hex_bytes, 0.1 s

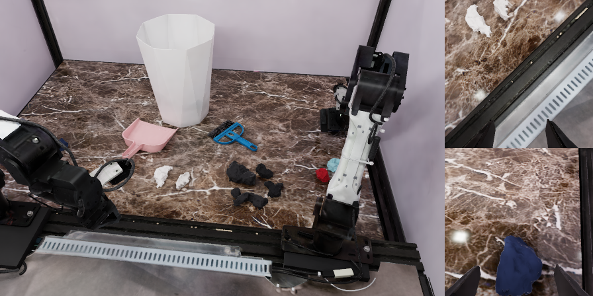R 348 740 888, -4 75 67, 100 2 4, 80. L -250 663 498, 37 87 31, 63 1 -78, 52. Camera 767, 0 69 72, 100 0 0

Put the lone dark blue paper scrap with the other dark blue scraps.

7F280180E8008008002917E180F7EE8037FF7F872C
